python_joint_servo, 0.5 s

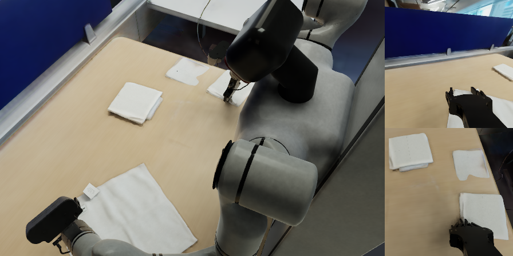R joints -2 82 -118 -108 -141 -72 219, 220 -337 18, 16 -2 -99, -13 -99 0, 9. L joints 2 -121 60 95 126 63 -129, 423 319 135, 79 -23 -57, -27 -96 1, 64. Camera -9 432 878, 27 -54 -80, -90 -44 0
right.servo_j([-0.026, 1.425, -2.068, -1.882, -2.458, -1.253, 3.817])
right.gripper.move(0.009)
left.servo_j([0.040, -2.119, 1.046, 1.664, 2.192, 1.091, -2.256])
left.gripper.move(0.064)

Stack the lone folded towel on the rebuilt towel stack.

right.servo_j([0.026, 1.428, -2.056, -2.002, -2.454, -1.385, 3.914])
right.gripper.move(0.000)
